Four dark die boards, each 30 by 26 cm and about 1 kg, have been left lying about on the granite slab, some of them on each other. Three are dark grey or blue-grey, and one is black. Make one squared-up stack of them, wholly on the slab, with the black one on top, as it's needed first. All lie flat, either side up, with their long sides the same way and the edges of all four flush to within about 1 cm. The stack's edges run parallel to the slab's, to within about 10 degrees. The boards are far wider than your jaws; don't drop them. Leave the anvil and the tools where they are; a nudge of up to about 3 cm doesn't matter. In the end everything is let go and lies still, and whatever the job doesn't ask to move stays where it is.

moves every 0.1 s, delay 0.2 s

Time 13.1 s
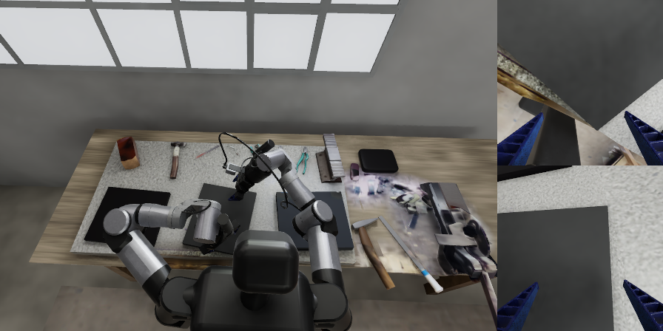C555 R477759397435576499515514598104e553712343 L473760339505599515578487561104e403693331

R500510501 L500510500
R500520502 L500520499
R500529499 L500529498
R499532496 L500532501
R498525493 L500525502
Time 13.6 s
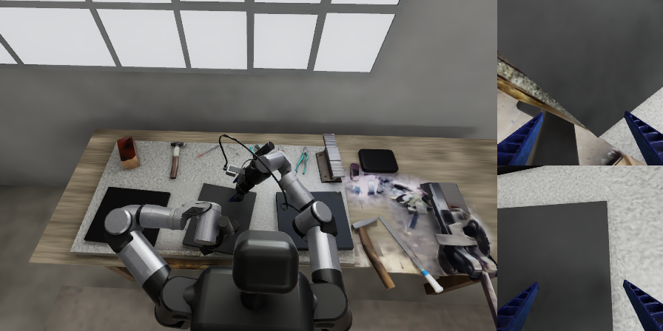C555 R477764398435576499515514598104e553715343 L473765339505599516577486562104e403696331

R497516492 L501516502
R497507492 L502507506501500500500
R498502492 L502502507
R496500491500498501500 L502499508501499500500
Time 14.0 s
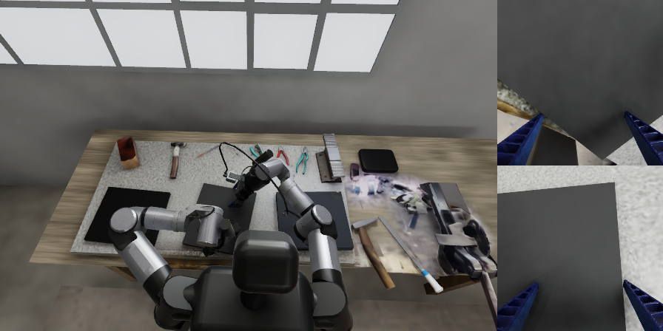C555 R476773395435576499515514598104e555721342 L473773341505599516577486562104e403701332

R494500488498497501500 L502497511503499499500
R492496488498497501500 L502494511504499499500
R491493489498497502500 L502493511504500499500
R491488489498496502500 L503487511504500499500e500499500
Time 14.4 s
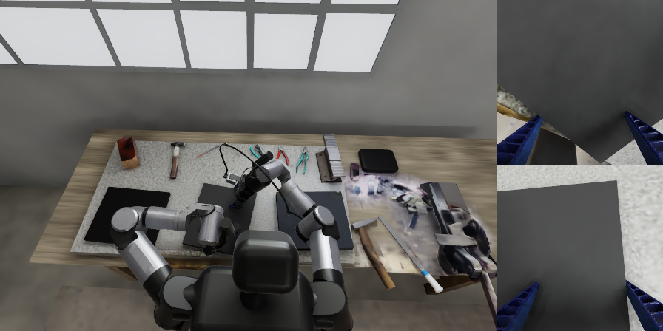C555 R477773395435576500515513598104e557721342 L473774342505599515577487562104e404701333

R492484489498497502500 L503483511504500499500
R492485489498497502500 L504485510503499498500
R492487489499497501500 L503487509503499499500
R492491490499497501500 L502491510503500499500
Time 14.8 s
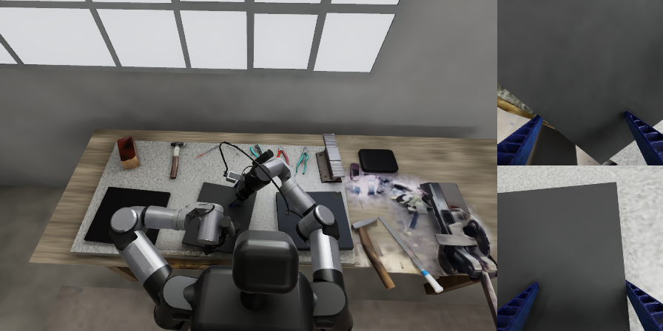C555 R477770395435576500515513598104e556720342 L473771342505599515577487562104e404701332

R492495490498497502500 L502494510503500499500
R493497489498497502500 L502495510504499499500
R492497489498497501500 L502495509504499499500
R492496489498497501500 L502495510503500499500
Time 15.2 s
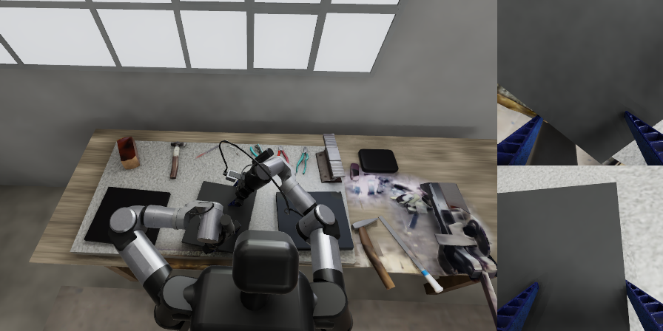C555 R476768395435576500515513598104e557719342 L473769342505599515577487562104e403700332

R492496490498497501500 L502495510503500499500
R492497489498497502500 L502495510504499499500
R492497489498497502500 L502496509504499499500
R492497489498498502500 L502496510504500499500
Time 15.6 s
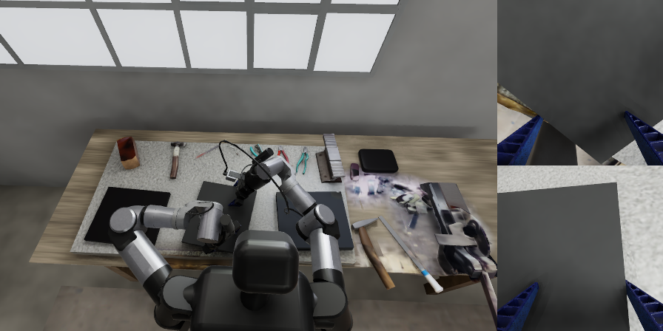C555 R477768395435576500515513598104e556719342 L473769342505599515577487562104e403700332

R492496490499498502500 L502496510503500499500
R492496490499497502500 L502496510503500499500
R491496490498497501500 L502496510503499499500
R491497489498497501500 L503496510503499499500
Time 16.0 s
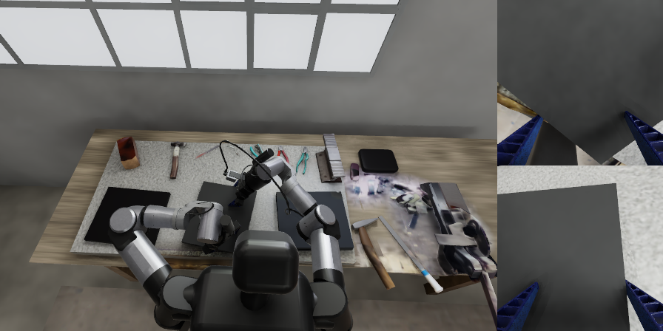C555 R477768395435576500515513598104e557719342 L473769342505599515578487562104e403700332

R491497489498497502500 L502496509503499499500
R492497489498497502500 L502496509503499499500
R492497489498497502500 L502496509504499499500
R492496489498497502500 L502496509504500499500
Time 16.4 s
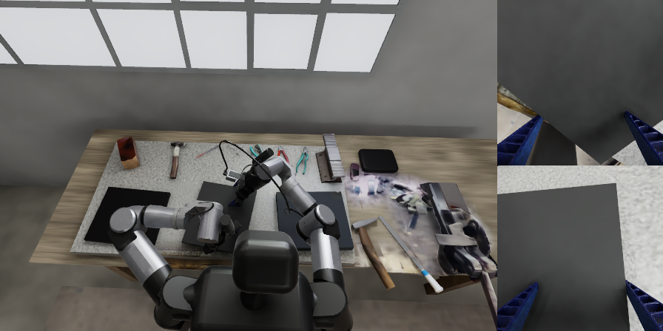C555 R477768395435576500515513598104e557719342 L473769342505599515577487562104e403700332

R492496489499497501500 L502496510503500499500
R492496489499497501500 L502496510503500499500
R491497489498497502500 L502496510503499499500
R491497489498497502500 L502496510503499499500
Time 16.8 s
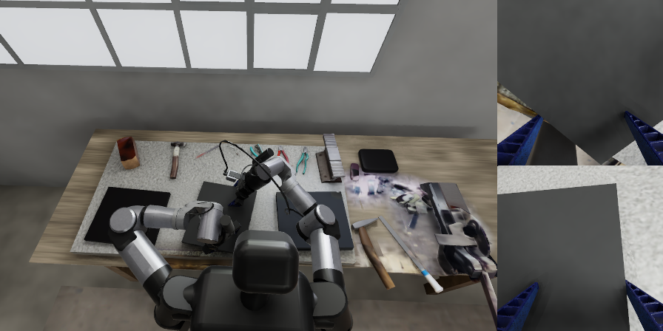C555 R477768395435576500515513598104e557719342 L473769342505599515577487562104e403700332

R491497489498497502500 L502496509503499499500
R491497489498497502500 L502496509503499499500
R491496489498497502500 L502496509503500499500
R490489487498497502500 L503487511504500499500
R489481485497496502500 L503479513505499499500
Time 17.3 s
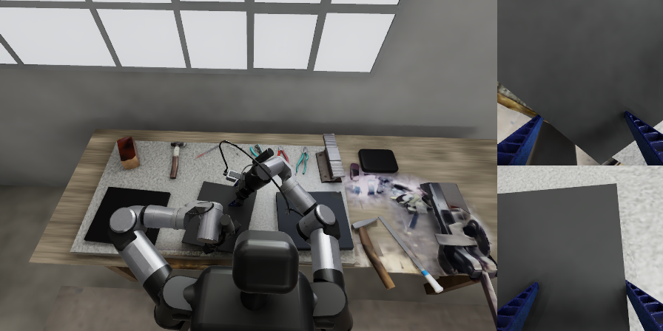C555 R477768395435576500515513598104e558719342 L473769342505599515577487562104e404699332

R502474485498500502500 L509473515505503498500
R514473485497504502500 L514471515505507498500
R527483484498507502500 L521480516505512498500
R534492483498511502500 L525489516504515498500
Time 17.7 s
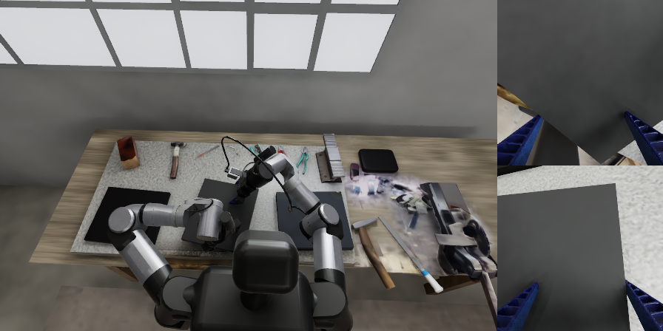C555 R480761395435576503520514597104e562718342 L474763342505599515580487559104e405697333

R537497482499511502500 L527492517504515497500
R535496481499511502500 L527493517505515498500
R535497480499511502500 L528493517505515498500
R534497480499511502500e537512476 L529493517504516497500e519496509
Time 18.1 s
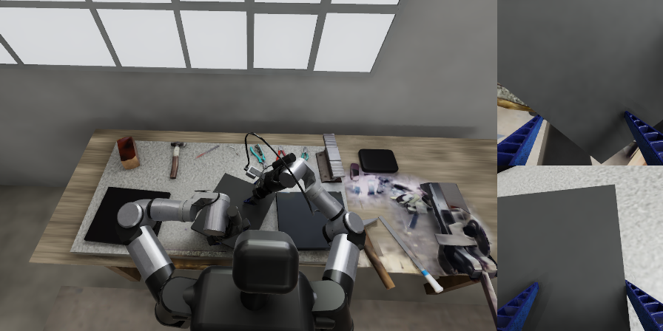C555 R500759394437576517542514590104e582721336 L483760343509599513591487539104e411697337

R534497480499511502500e534511473 L530493518504515497500e520495509
R534496478499511503500 L532493517504515497500
R533496478498511502500 L534493516504515497500
R532496479497511501500 L535493517504515497500
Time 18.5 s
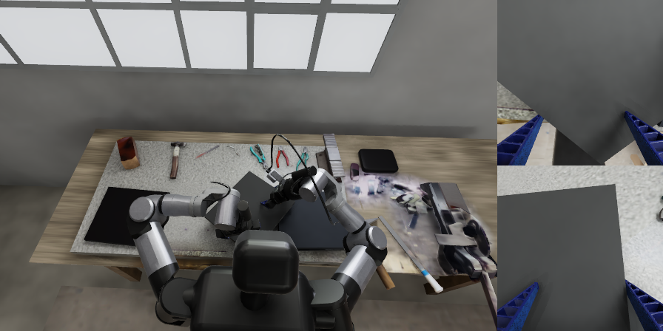C555 R521759391444576532562514577104e599723325 L492760346512599510598487515104e419697341

R532496478496511499500 L536493516503516497500
R532497477494510498500 L537493515503516496500
R532497476492509498500e515492482 L539494514503515496500
R532497477491510498500e512492483 L541494514503515497500
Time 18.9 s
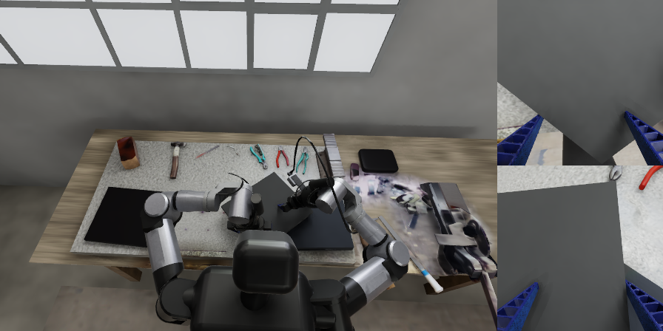C555 R544759385457581541580513558104e612719313 L505760349515599506598486487104e432699345

R531496477490510499500 L542493513503515497500
R530496476490509499500 L543493512503515496500
R530497477490510500500 L545493511502515496500
R531497477490510501500 L547493510502515496500
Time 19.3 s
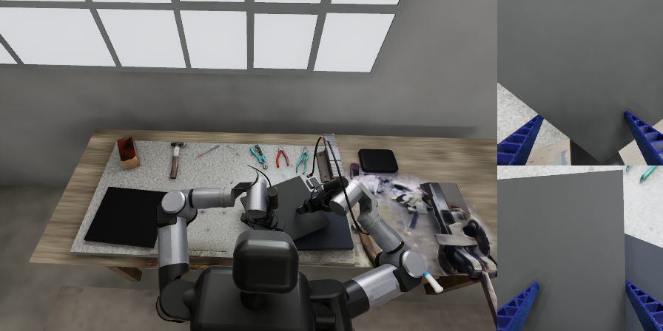C555 R562759378470588538590513542104e618714305 L516760351515599503594486468104e443699347

R530497477492510502500 L549494508502515496500
R530497477493511502500 L550494506502515496500
R522502481496509503500 L544498504502512496500
R503502491499503505500e504498486 L529498502501506496500e519498495
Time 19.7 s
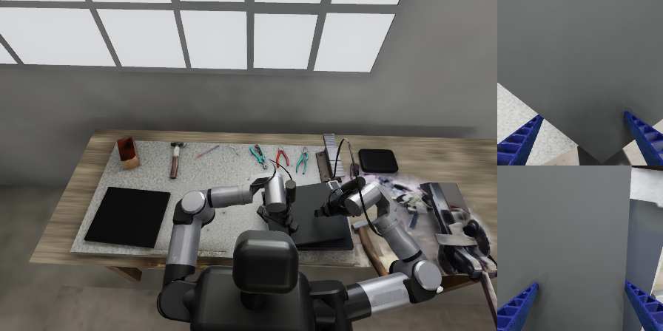C555 R584758368483594530597512519104e622706295 L533760354516599499582486445104e459700346

R502504491499503504500e503500486 L526501501501506496500e518499495
R501507494500502503500 L522505501501505496500
R496510497 L515508498501502497500
R491507499501499503500 L509506499
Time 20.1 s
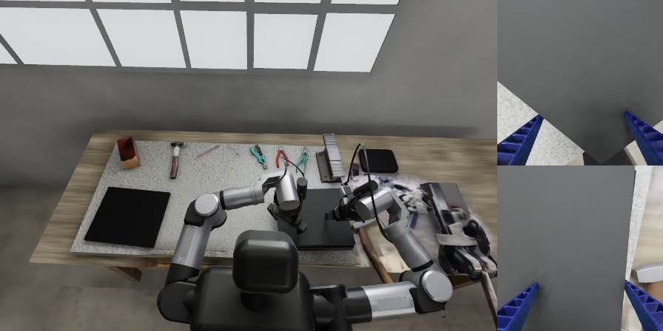C555 R592762364485595529599513510104e624703289 L540762355516599498577487438104e468700344

R491505498 L508504497
R496501500500499501500 L504500498500501499500
R501499500 L499500499e498491499
R505495500 L496496499e494488500
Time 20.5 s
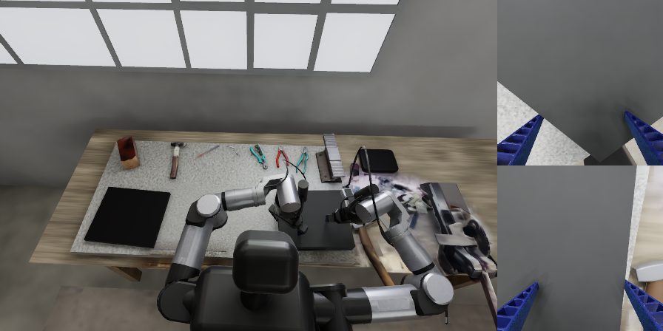C555 R592764364485594529599513510104e625703287 L540764355516599499577487438104e468700344

R508491501 L492491501
R506494500 L494494500
R502499500 L499498500
hold
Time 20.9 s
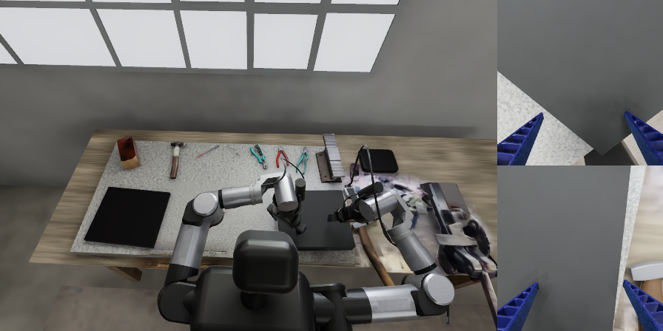C555 R594761364483594529598514511104e625703287 L538762355517599498577486438104e465698344

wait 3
R500493500 L492493500500499501500
R500486500 L485487501501498501500
R498476500 L466490504503496499500
R495470500 L449497503504495498500
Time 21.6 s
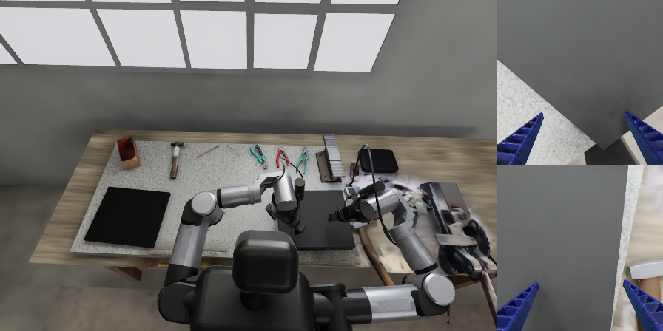C555 R594759363483594529598514511104e624701287 L535760356516599499578487439104e459696345

R479475500502497499500 L437502504504494499500
R463485499502495500500 L435503502504494499500
R453496496501493501500 L434503503505494499500
R452503496501492500500 L435503502505494498500
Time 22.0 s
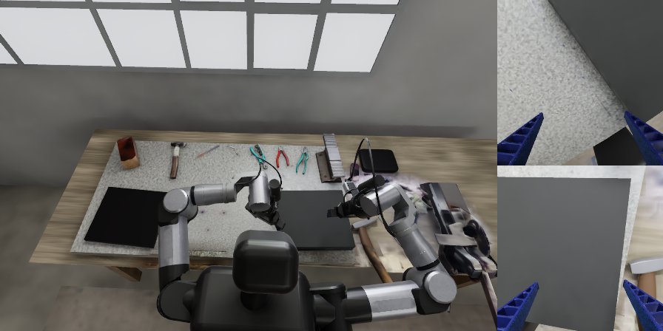C555 R586749363482594530598514514104e623699291 L510758358518598507583489446104e436695345

R451505496501491500500 L435503502504494498500e436510474
R451505496501492500500 L433503503504493499500e439511467
R452505496502492500500 L434503503504493499500
R451505496502492500500e485506529 L435503503505493498500
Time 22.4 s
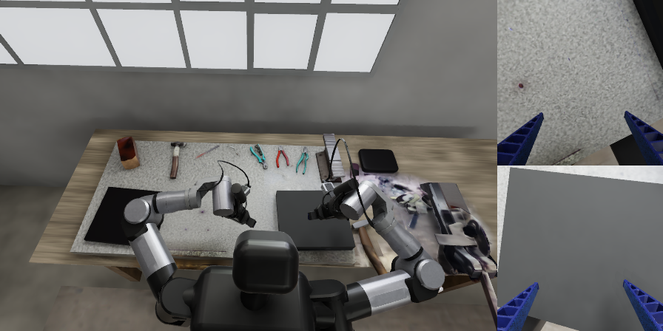C555 R565751362479593529596515524104e620703301 L482759361519597516588490454104e409696334

R451505496501492500500e482504530 L434503502504493498500
R451505496501492501500 L434503502504493499500
R452505496501492501500 L433503503504492499500e472483439
R452505496502492500500 L433503503504492499500e482476440
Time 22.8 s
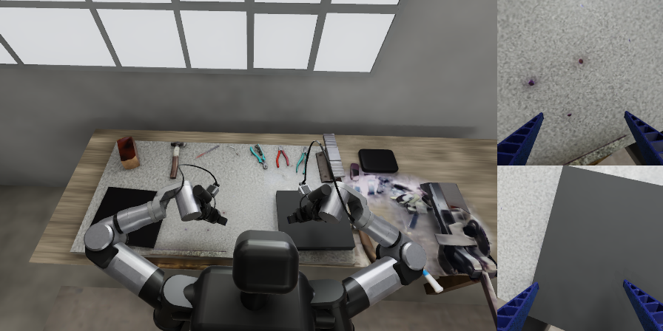C555 R545753361475593528593515534104e612707315 L454759363520595525592491461104e389691312

R452505496502493500500 L433503503504491499500
R452505495501492500500e469498528 L431503504504491499500
R452505496501492500500e468496525 L430504503503491499500
R452505497501493500500 L429504503504490499500
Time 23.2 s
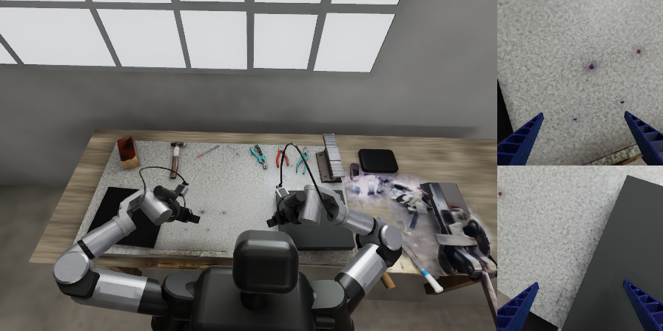C555 R524755360471592527588515545104e600710327 L427760366520592534595491470104e384681290

R452506496501493501500 L429504504504491499500e509480483
R452505497501493501500 L429503503504491499500e507488491
R452505497501493501500 L428503503504490500500
R452505497501494501500 L429503503504491499500
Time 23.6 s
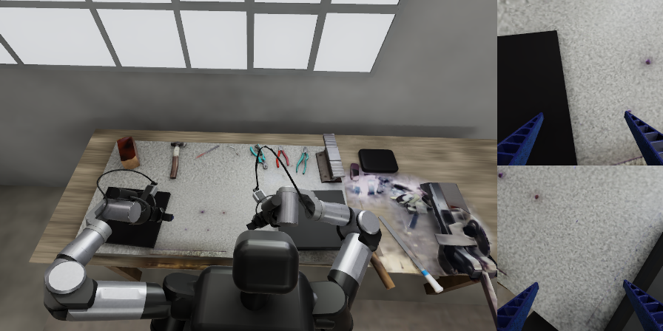C555 R504758359468591525583515554104e585710337 L399760368518589542597490479104e386674281

R452506496501494500500e461496511 L430501505505491499500
R452505496501493500500e460496509 L430501505504491499500
R454505498502493501500 L430501504504492499500
R455505498501494501500 L430501504505491499500
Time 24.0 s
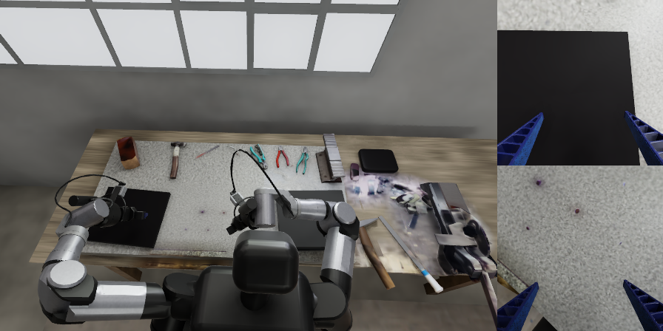C555 R486760358465591523578514561104e570710342 L374761370515586548599489489104e384676281

R462504498501495500500 L434501503504491499500
R468503499501496501500 L440501503503493500500
R478503499 L455500502503494500500
R485502499500498500500 L468500500502495500500
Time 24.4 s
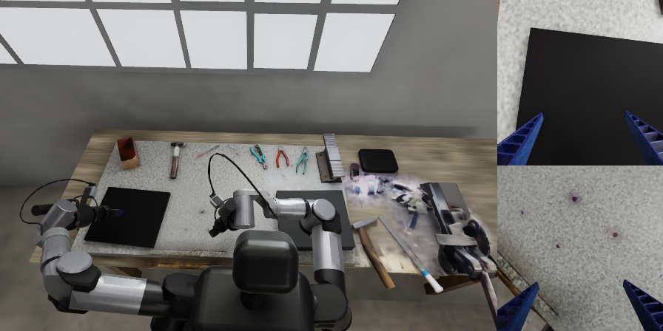C555 R469761357462590522572514568104e556710344 L348762373513583555599486498104e382685289

R492500500 L483501498
R497500500 L494501499
L498500499
L499501499
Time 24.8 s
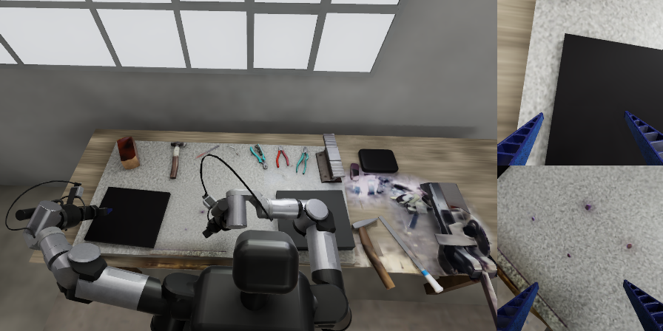C555 R463762357462590521570514570104e550710343 L337762374510581558599486502104e381693296

hold
hold
hold
L501508500
